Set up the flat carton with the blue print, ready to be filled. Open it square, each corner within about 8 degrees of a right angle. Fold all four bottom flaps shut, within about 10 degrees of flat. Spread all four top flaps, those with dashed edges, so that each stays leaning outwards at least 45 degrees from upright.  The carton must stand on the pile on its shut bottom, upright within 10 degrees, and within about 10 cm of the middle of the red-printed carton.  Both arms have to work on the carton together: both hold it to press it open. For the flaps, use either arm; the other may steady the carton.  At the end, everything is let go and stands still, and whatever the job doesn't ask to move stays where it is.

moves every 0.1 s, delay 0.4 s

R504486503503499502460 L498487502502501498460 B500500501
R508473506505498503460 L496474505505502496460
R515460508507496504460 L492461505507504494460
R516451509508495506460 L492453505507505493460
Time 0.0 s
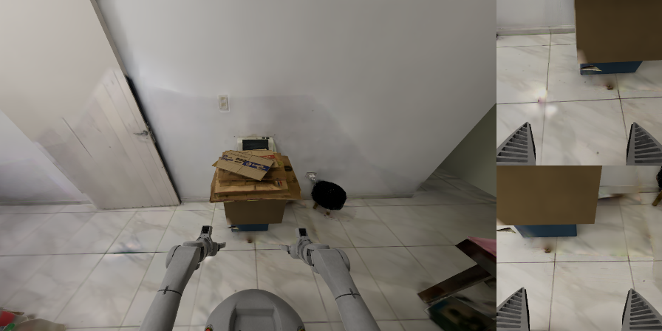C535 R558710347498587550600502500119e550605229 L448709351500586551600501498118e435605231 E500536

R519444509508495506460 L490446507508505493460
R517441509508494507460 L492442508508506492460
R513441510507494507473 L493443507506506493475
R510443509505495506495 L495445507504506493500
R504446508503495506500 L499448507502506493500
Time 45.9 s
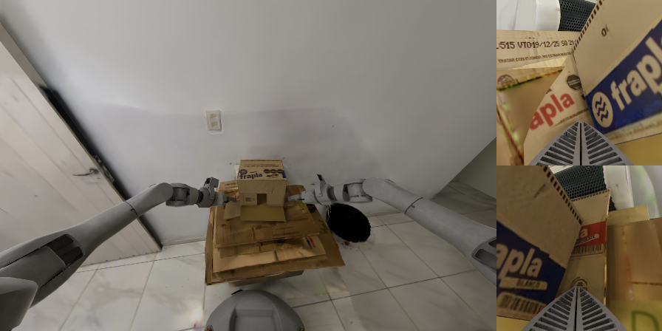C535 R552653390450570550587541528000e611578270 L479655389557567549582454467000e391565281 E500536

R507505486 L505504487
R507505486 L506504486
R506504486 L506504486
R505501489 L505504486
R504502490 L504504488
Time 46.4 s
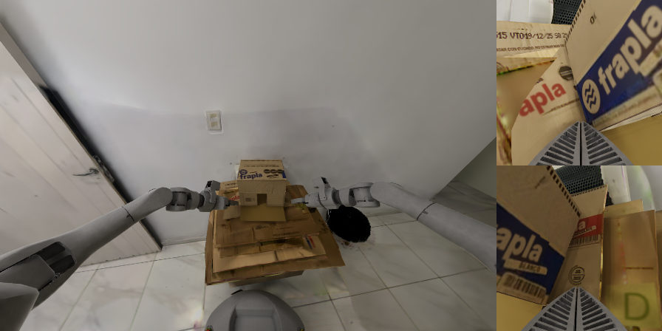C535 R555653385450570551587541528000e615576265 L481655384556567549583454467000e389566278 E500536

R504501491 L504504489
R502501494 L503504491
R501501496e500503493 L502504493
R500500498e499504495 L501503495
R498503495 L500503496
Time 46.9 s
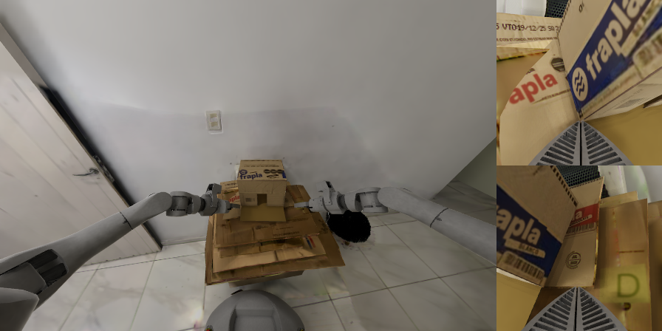C535 R558654380451571550587541528000e618574260 L484655379556567549583454467000e388566275 E500536

R499498497 L500500497
R499494499 L500496497
R500490499 L499490498
R500485499 L499486498
R499478499 L500478500498501501500
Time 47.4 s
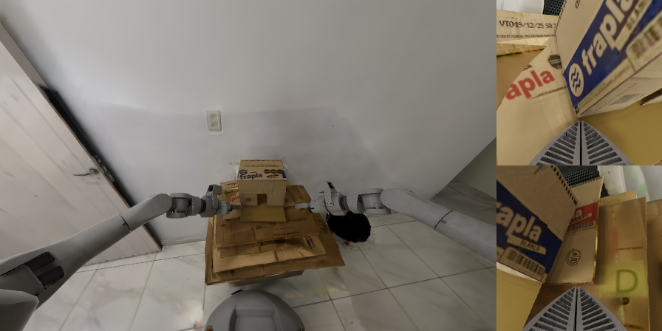C535 R559653378450571550587541528000e618573258 L485655378557567549582454467000e388566274 E500536

R497473498497500501500e501497505 L501472502497501500500
R495468498495499501500e497499514 L502464508496502500500e502494512
R491464498493499502500 L503462509494502500500e505495519
R493466503495499502500 L506468508495502499500
R497472506497499501500 L504475509496502499500
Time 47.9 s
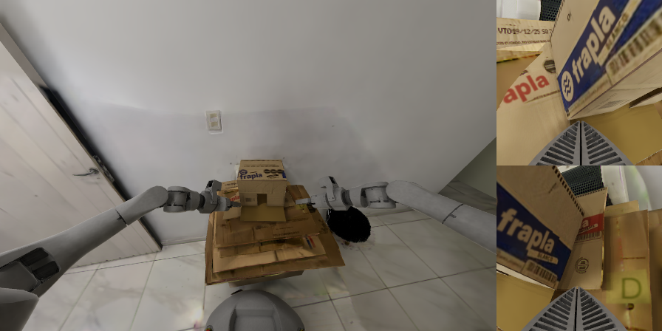C535 R558644379450571550587542527000e620570259 L485647377557568547582453468000e387563275 E500536

R498486504 L501487506
R499495503 L500495503
hold
L500502499
L500502499
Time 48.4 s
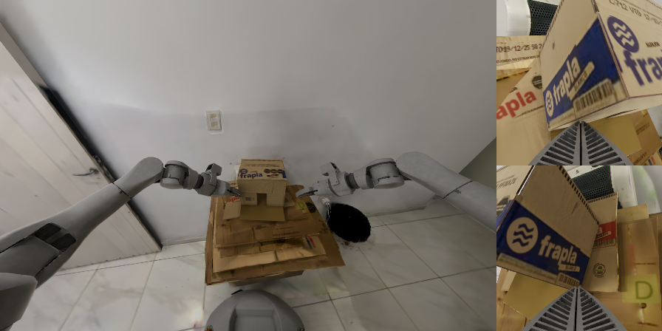C535 R555630378448574542585546525000e619568267 L486632381559570539581449471000e388560282 E500536

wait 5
R503505509502499500500 L488505496503499500500
R506508517505497501500 L476510493506498500500
R508509527508495501500 L467518490507497501500
R510512533509493501500 L463522490507497501500
R510511538510493502500 L459524495507495501500
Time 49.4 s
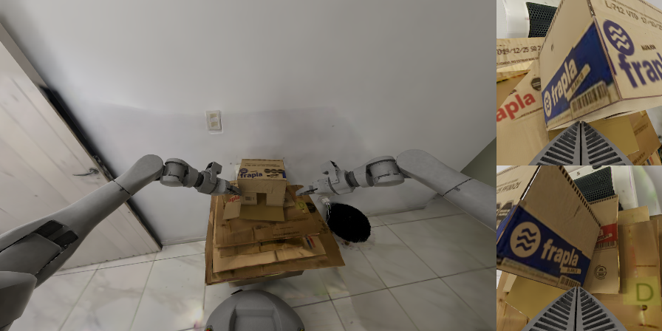C535 R556630379447574542585546525000e618569269 L486631381559570540580449470000e388559281 E500536

R511509542511493502500 L455525500508492501500
R511511540511493501500 L456526505508491500500
R510510539511494501500 L457528506507491500500e500512476
R507511533509495502500 L462526508506491500500e503517481
R505512527507496502500 L472527505505492499500
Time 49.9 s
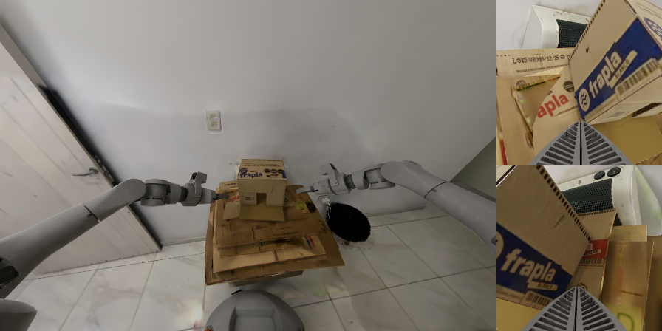C535 R561639392442568545581543541000e614571274 L468638381555564554583455468000e381556266 E500536

R502511517504498501500 L484521505503495499500
R499510510 L494518503
R498513504 L500515503
R498515502 L501513504
R497513500 L503510503
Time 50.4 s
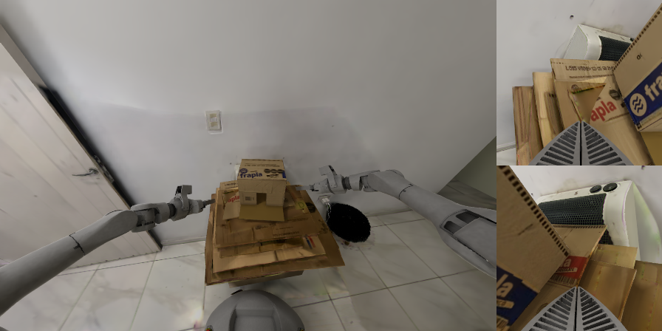C535 R566647406436560548576537554000e604575285 L449650385546557568588459475000e380560257 E500536

R497510500 L503507503
R495506499 L505503503
R494503499 L507499504
R491502498 L509498504
R489502497 L511498504
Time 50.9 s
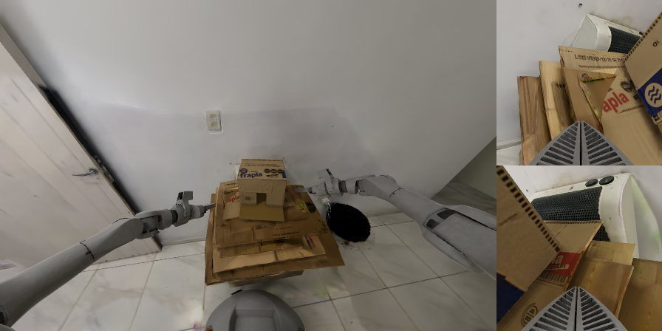C535 R565653408436560549576537554000e599577289 L449658385545557569588458476000e383565258 E500536

R490502496 L511498503
R493502496 L510498502
R495502497 L508499501
R495502498 L507500501
R496501498 L507500501
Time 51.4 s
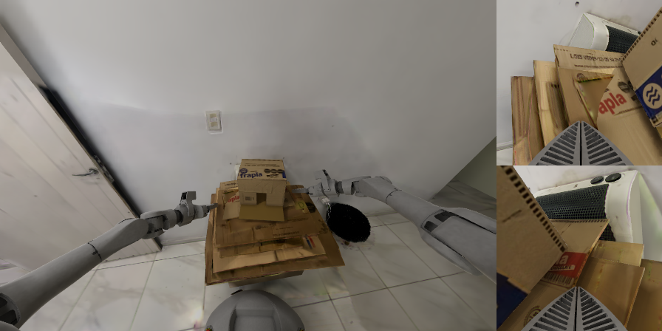C535 R561655407436560549575537555000e599578288 L452659387545556569588458477000e384568259 E500536

R497501498 L506499500
R497501498 L505499499
R497501498 L505499499
R497501498 L505499499
R497501498 L505499499
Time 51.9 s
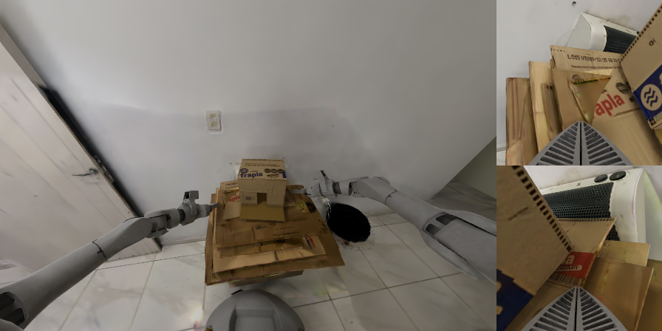C535 R559655407436560549576536554000e600579286 L454658388545556570588459477000e385569259 E500536

R497501498 L505499499
R498501498 L505499499
R498501498 L505499499
R498501498 L505499499
R498501498 L505499499
R498501498 L505499499
R498501498 L505499499
R498501498 L505499499
R498501498 L505499499
R497501498 L506499499
R497501497 L507499498
R497501495 L508499496
R498501494 L510499495
R499501490 L511499491
R501501488 L513499488
R502501486 L513499486
R502501485 L513499484
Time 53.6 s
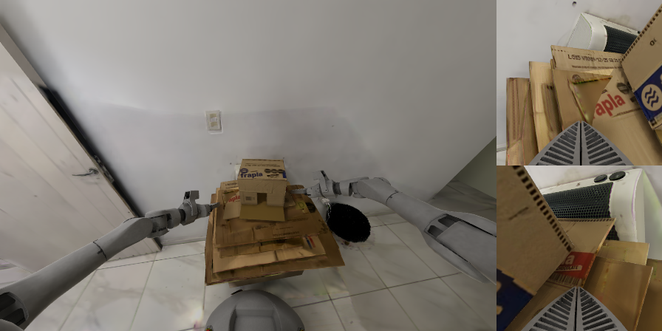C535 R559655406437560549576536554000e600579285 L455659388544556570588459477000e385569259 E500536

R501501485 L513499485
R501501486 L513499486
R502501486 L513498486
R502501486 L513498485
R502501486 L513498485
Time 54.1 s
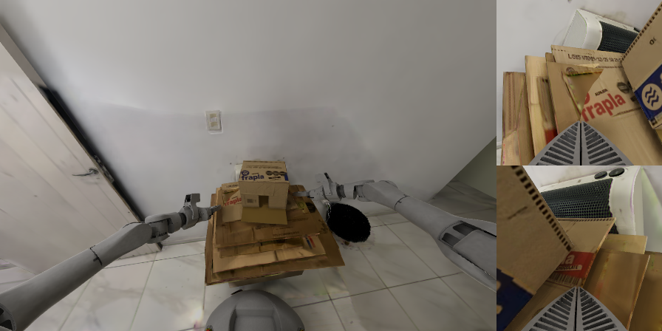C535 R562655401437560549576536554000e604579280 L457659383544557570589460477000e384569256 E500536

R501501486 L513498486
R501500487 L512498487
R501500488 L512498488
R499500490 L510497491
R498500493 L509497493
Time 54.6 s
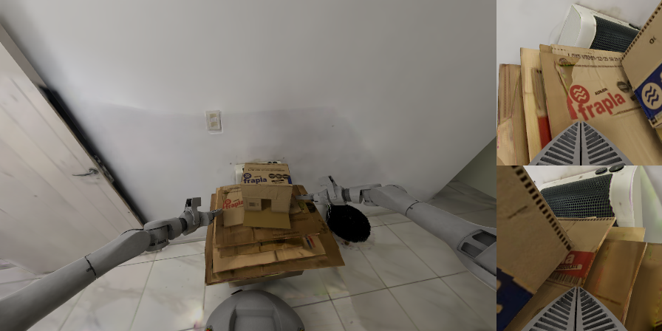C535 R564655396437560549576536554000e608578275 L460659377544557570589460477000e383568253 E500536

R497500495 L508497496e501503495
R496500497 L507497498e502504496
R496500498 L507497498
R496500498 L507497498
R496500498 L507497498
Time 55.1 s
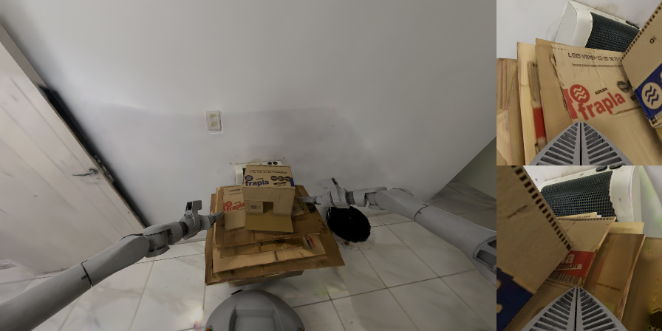C535 R566655392437560549576536554000e611578271 L461659373544557570589460477000e383568251 E500536

R496500498 L507497498
R496500498 L507497498
R496500498 L507497498
R496500498 L507497499
R496500498 L507497499
R496500498 L507497499
R496500498 L507497498
R496500498 L507497498
R500499499 L504497498
R503499499 L501497497
R505499500 L498497497
R507498503 L494497499
R508493504 L494493499
R506488503 L495488499
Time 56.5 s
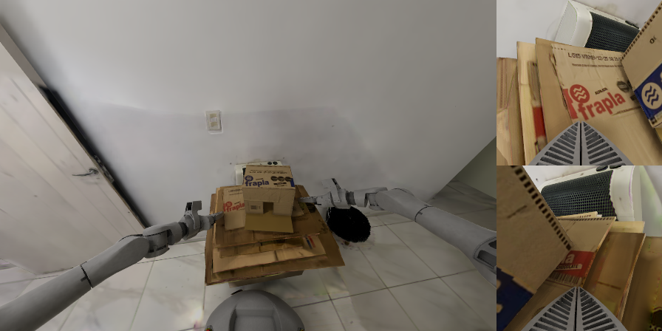C535 R566655391436560549576537554000e611578271 L462659372545557569588459477000e383568250 E500536

R504483502 L498483499
R504480502 L499482499
R501480498499502499500 L507482501498502500500
R497481493496504499500 L515481503496504500500
R492482486493506499500 L524474512494507500500
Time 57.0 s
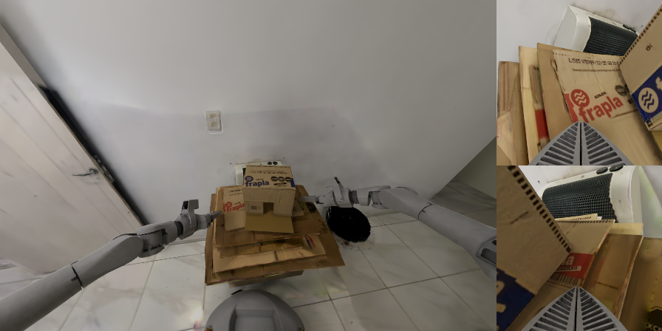C535 R568653391436560548575537554000e612577271 L460656372545556569588458476000e382565249 E500536

R489481482491508498500 L531471518492509500500
R485483478489509498500 L535467524491511500500
R484484476488509498500e502499494 L537465528491511499500
R485487477489509498500e498505498 L535464530493510499500e520507555
R482492477489508499500 L534466527494509499500
